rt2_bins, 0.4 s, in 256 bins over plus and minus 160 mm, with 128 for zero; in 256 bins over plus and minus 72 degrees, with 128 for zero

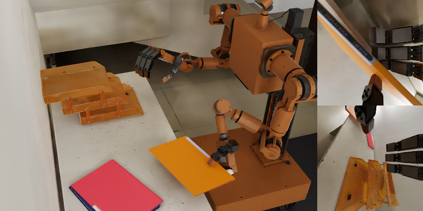R 515 -160 206, 36 53 -77, -90 43 -12, 71, tips -132 -43 139, -172 -125 133, -148 -154 131, -125 -180 117. L 435 374 34, 97 3 25, 25 -6 -97, 0, tips -139 69 118, -119 90 112, -77 94 94, -46 108 79. Base. Head 0 42. Camera 1029 1542 1374, -23 -76 -61, -96 29 0

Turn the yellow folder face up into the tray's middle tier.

0 109 197 134 157 149 157 98 128 128 128 128 128 128 128 128 128 128 128 128 120 132 190 162 98 110 255 128 128 128 128 128 128 128 128 128 128 128 128 128 128 128 128 128
